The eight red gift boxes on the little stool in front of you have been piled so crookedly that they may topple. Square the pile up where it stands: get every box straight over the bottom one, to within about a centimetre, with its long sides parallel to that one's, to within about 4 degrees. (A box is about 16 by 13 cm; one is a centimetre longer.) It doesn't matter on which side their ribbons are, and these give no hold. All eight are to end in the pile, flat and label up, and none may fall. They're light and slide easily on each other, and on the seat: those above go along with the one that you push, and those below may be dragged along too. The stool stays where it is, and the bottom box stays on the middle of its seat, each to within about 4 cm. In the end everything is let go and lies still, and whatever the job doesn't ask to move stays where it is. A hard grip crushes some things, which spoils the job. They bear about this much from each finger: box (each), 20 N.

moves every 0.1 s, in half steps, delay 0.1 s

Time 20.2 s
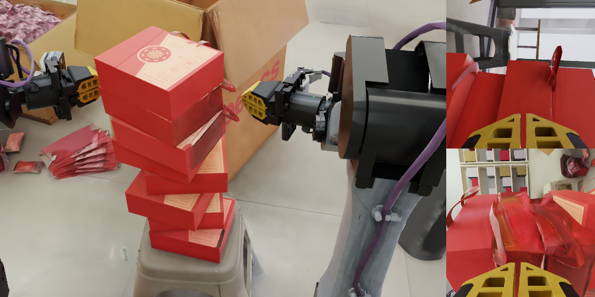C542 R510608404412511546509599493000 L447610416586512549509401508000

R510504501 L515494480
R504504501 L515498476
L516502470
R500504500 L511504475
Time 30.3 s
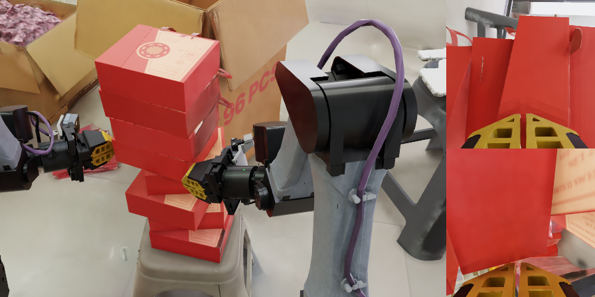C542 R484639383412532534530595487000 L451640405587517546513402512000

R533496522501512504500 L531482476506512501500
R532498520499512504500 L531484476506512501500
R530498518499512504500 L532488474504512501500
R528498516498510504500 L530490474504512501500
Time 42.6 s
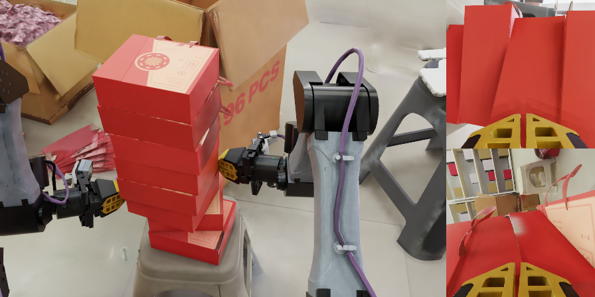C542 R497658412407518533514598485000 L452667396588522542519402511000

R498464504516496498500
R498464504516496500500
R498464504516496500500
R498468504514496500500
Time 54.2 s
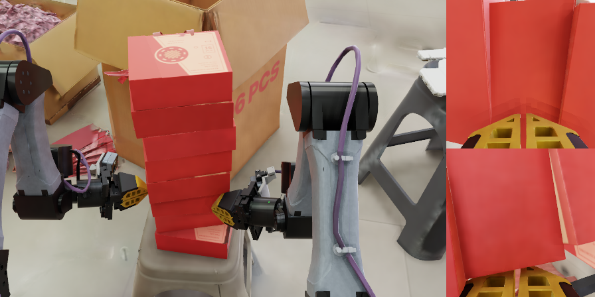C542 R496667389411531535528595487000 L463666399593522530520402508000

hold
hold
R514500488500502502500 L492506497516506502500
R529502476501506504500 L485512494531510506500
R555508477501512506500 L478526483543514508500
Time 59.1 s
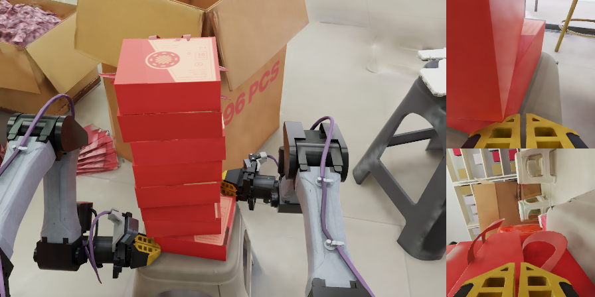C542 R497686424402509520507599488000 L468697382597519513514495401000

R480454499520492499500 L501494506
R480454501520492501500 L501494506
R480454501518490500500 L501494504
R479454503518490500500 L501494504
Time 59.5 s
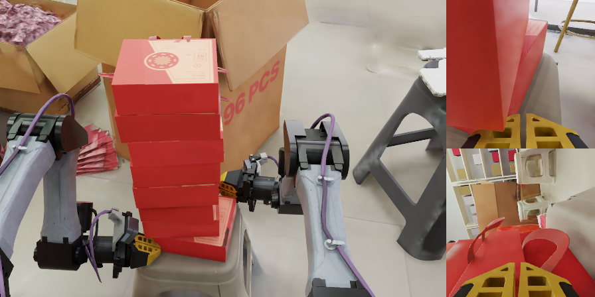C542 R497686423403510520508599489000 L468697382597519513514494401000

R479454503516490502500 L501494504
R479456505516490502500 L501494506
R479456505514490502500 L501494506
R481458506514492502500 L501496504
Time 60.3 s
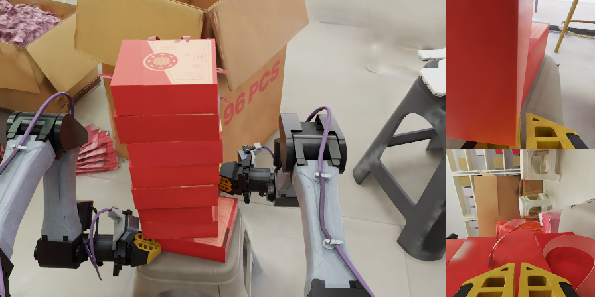C542 R493680423402508517507600496000 L469696383597519513514494401000

R506502501
R506502501
R506502501
R506502501
R506502501
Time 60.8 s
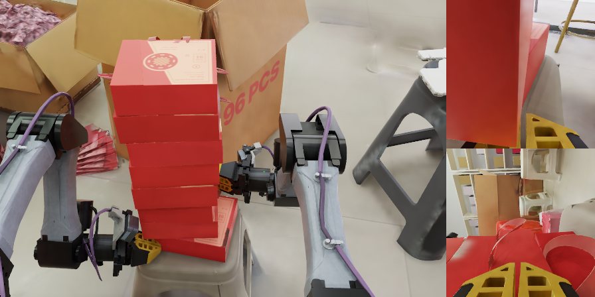C542 R493680423402508516507600497000 L469696383597519513514495401000

R506502501
R504504502
R504504502
R504504502
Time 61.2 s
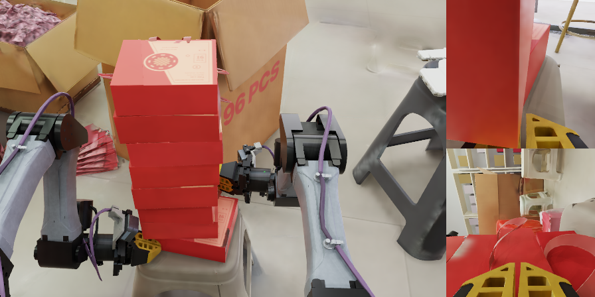C542 R493680423401507516507600497000 L469696383597519513514496401000

R517506512498508500500 L477502493494492499500
R529508522498512500500 L455500486490482501500
R551516515498518498500 L433490489484470498500
R575524510498526498500 L414480491476460497500
R564528504498524498500 L440484494480470497500
R564536488497524496500 L452474514477474493500
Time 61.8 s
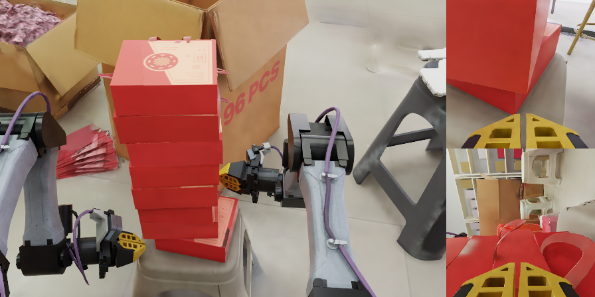C542 R500680424402507521507600497000 L459694383594519527529492404000

R559542477497526494500 L457464535475474491500
R550544472497524494500 L461464533473476490500
R546540472501524492500 L466464546469478488500
R550538474506524489500 L477468555464482485500
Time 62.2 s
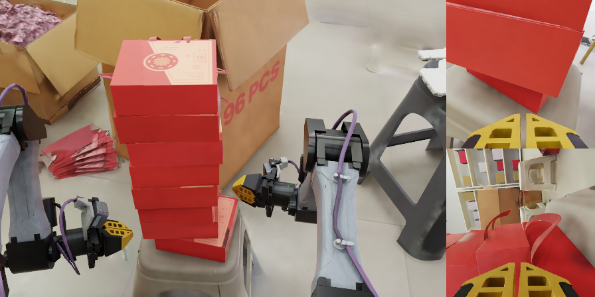C542 R508684419404508527506599492000 L453688389592518536538487409000

R549540468506524489500 L484470558460484483500
R537540464506522487500 L493474570458488482500
R525538465506520487500 L504478575452490482500
R514534470506516487500 L508488564452492482500
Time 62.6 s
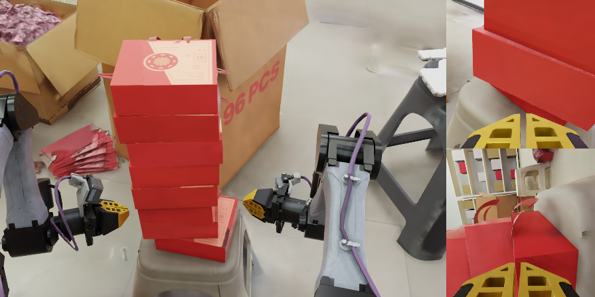C542 R514689411406510534507599490000 L450682399591516539542476413000

R505528480506514487500 L519496555446496481500
R499526490506512487500 L524506547438496480500
R496524498506512487500 L523512537436496482500
R492522503504512486500 L521512527438494484500
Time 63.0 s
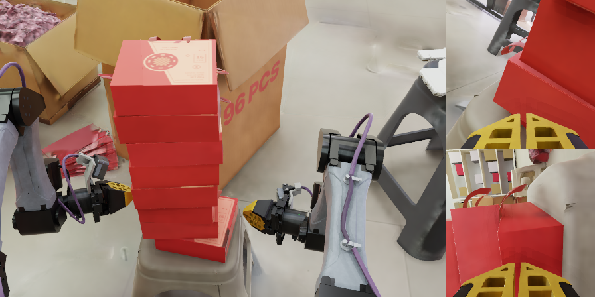C542 R514691406407512536509599490000 L454679410592515536539456419000

R495520505504512488500 L511512511451494490500
R495518505503510490500 L503514504463494493500
R497516508503508492500 L498512502474494497500
R499516506501508492500 L498508504480496497500
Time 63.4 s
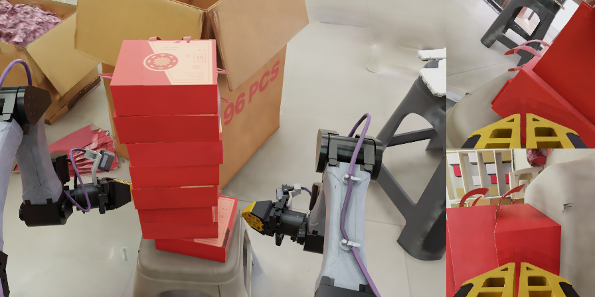C542 R513692406408513537511599492000 L456680411592516535538444426000

R499516506501508492500 L498508504484496498500
R499516504499508492500 L498506504486496498500
R487516506499504494500 L511504507490500499500
R475512507499498496500 L525502511494506499500
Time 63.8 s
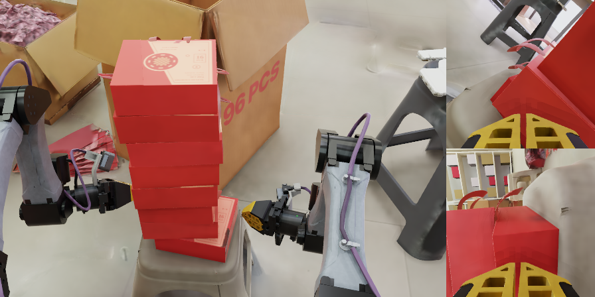C542 R513692407409515538513599492000 L456681412592517535538439430000

R477508505 L535500513498510500500
R487508504 L539500511498510500500
R499508504 L535502507498508500500
R503508504 L534504504498508500500
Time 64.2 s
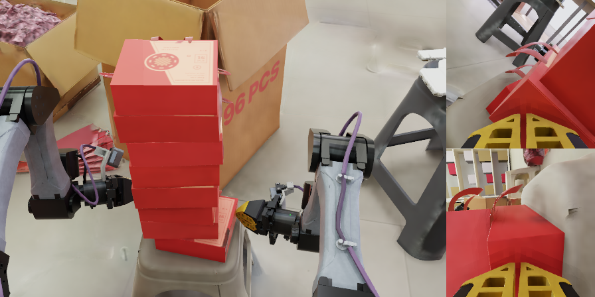C542 R510693407408516536514599493000 L460680414594517531535439429000

R503508504 L536504505498510498500
R503508504 L536506501498510498500
R504508502 L533508498496510498500
R502508498 L529512494496510499500
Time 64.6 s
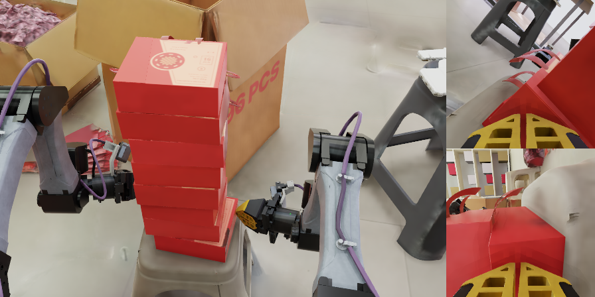C542 R510692408408516537515599494000 L465679417595517528532440427000

R501510494 L524514489494508499500
R501510494 L522516487494508499500
R501508494 L524516487494508499500
R501506494 L522516487494508499500
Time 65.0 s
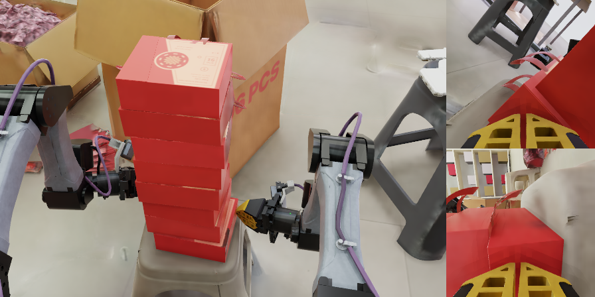C542 R510693408408516537515599494000 L467679418595517526531440426000

R501504496 L522516485494508499500
L522518485494508499500
L518518484494508499500
L516518482494506499500
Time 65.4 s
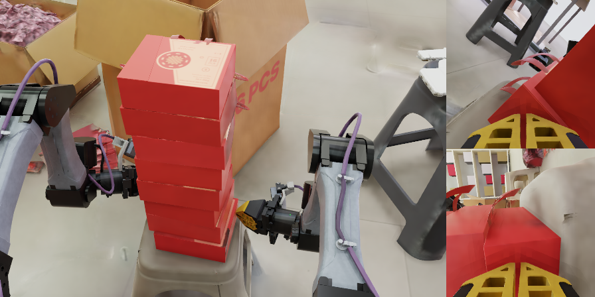C542 R510693408409516537515599493000 L469679419595517525530440426000

L513518479494506499500
L511518479494506499500
L511518479494506499500
L511518479494506499500
L511518479494504499500
L509518481494504499500
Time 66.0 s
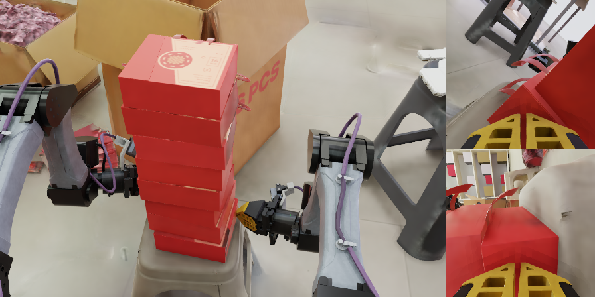C542 R510694408408516537514599492000 L469679419596517524529440426000

L506518483494504499500
L502518484494502499500
L500516486
L499512490
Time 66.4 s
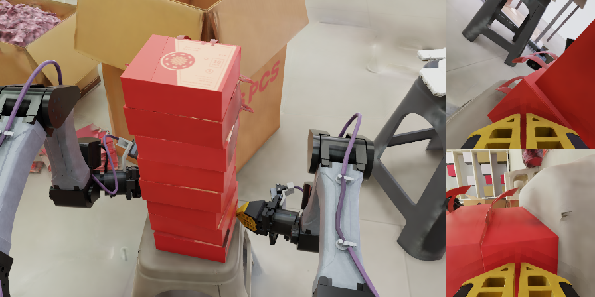C542 R510694408408516537514599492000 L470680418596517523528439426000

L499502494
hold
hold
hold
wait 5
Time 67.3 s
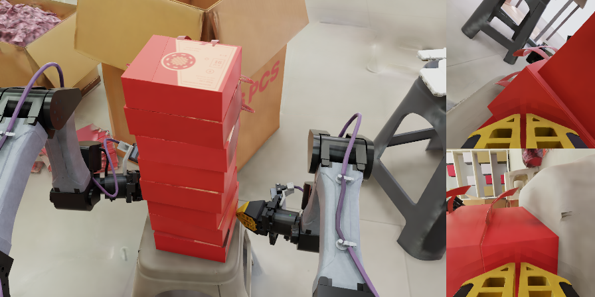C542 R510694408408516537514599492000 L471681417596518522528438427000

hold
L500496502
L500496502
L499496504
L499496504
R516482498502506500500 L487492504504498499500
R533464494500512498500 L473488505504494499500
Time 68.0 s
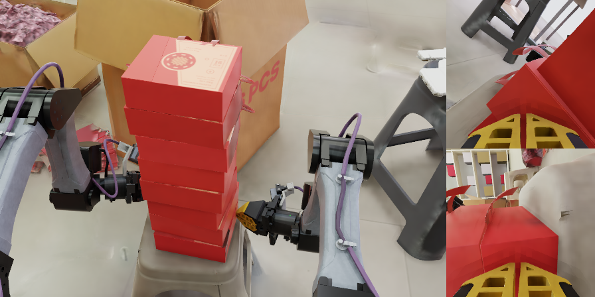C542 R510694407408517537514599491000 L471681416596518522528437427000

R536436487502512496500 L461480491502490500500
R538402499511514493500 L456472480502488500500
R532382514519512492500 L451462488506484503500
R521384509521508491500 L456444498516484504500
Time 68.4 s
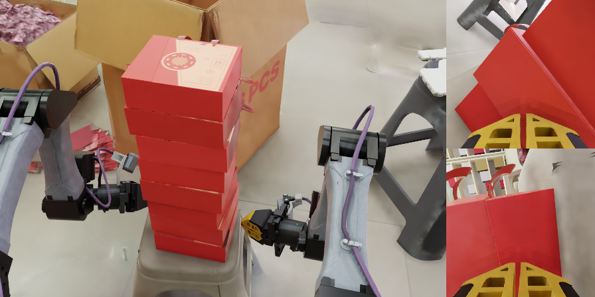C542 R513689399410519540512597481000 L467683408596518522528432432000

R513394496519506490500 L462432501521486507500
R508400485517506490500 L465432493521488507500
R508422497519504490500 L471446504521490507500
R504422497521504491500 L475454505519490509500
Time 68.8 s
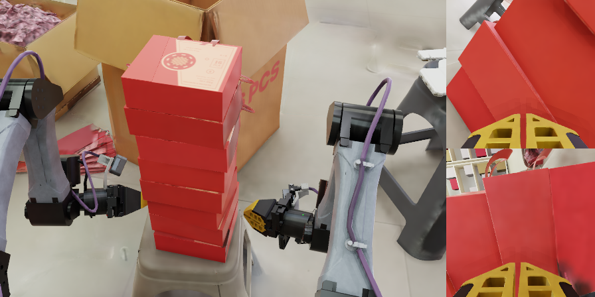C542 R513675394411519541512597481000 L463676401595518525530431434000

R499420490519504490500 L478458501519490509500
R495406477519502490500 L479454493517490508500
R497420494521502491500 L479462503517490508500
R490424497521500491500 L482468514519490509500
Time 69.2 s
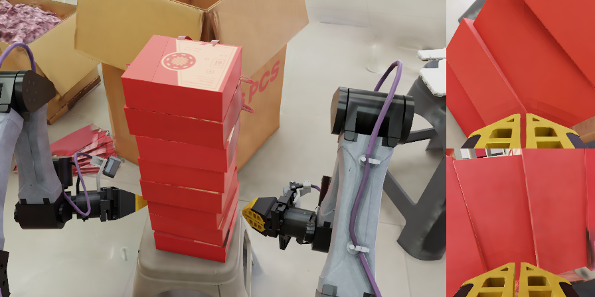C542 R512666388412520542513597481000 L462672396595519526531432434000

R483428488517498490500 L486470518519492509500
R477424479515496492500 L488470517519492509500
R481440491515496492500 L487474521517492506500
R477458503513494494500 L493478523517494506500
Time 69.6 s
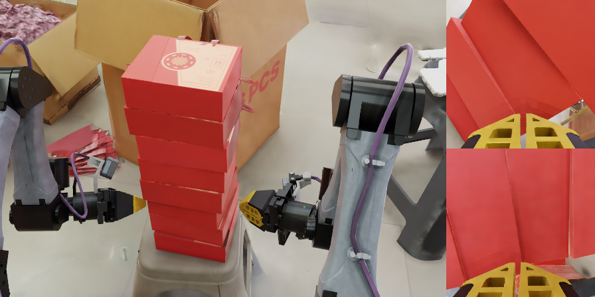C542 R510656383411520542515598485000 L462670393595519526532433433000

R473470505509494493500 L497482524515496506500
R475474503507494493500 L499484524515496506500
R485476506507498495500 L495484526513494506500
R497482510507500495500 L495484526513494506500
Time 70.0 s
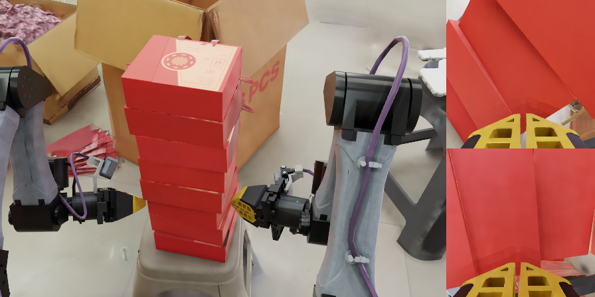C542 R506653383410520539516598487000 L462669393595518526532434432000

R501488510507502495500 L495484526513494508500
R501486510507502495500 L495484526513494508500
R501486510509502495500 L495486526513494506500
R499486508508500497500 L493490523509494505500
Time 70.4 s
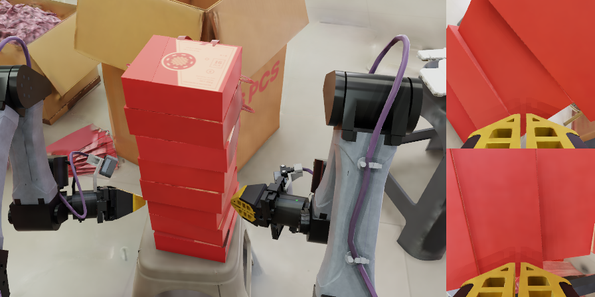C542 R506652383410521539517598487000 L462668394595518526532436430000

R491492507506498497500 L504498513505496507500
R485496504504494499500 L513500506503500504500
R487498504 L514502504
R493496507 L514504498500504502500
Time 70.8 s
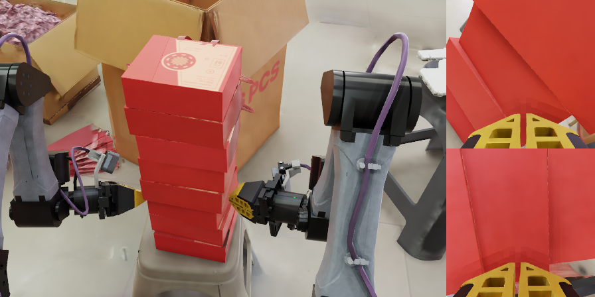C542 R505652383410521538518598489000 L463667395594519527533438428000

R497496510 L511504495
R499496510 L511504495500502502500
R499494510 L513504492498504502500
R498494512 L517502490500506502500
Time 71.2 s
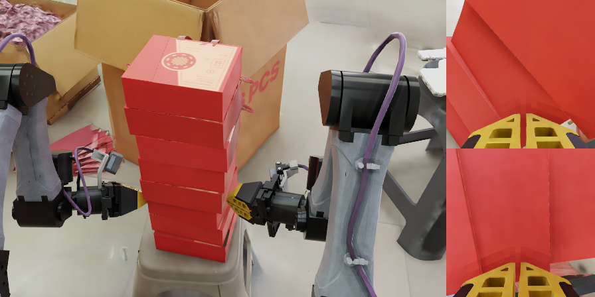C542 R504652383410521538518598489000 L464667394595519526532439428000

R500496512 L515504490498506502500
R501496510 L513504490
R499496506 L511504489496504501500
L509504489496504501500
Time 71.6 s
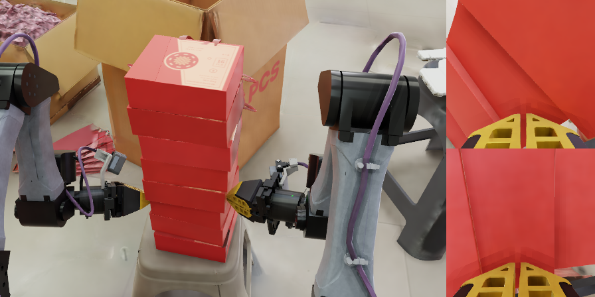C542 R504651384410521538519598490000 L466667394595520524531440426000

L509504491
L509504491496504499500
L509504491494504499500
L509504491494504499500
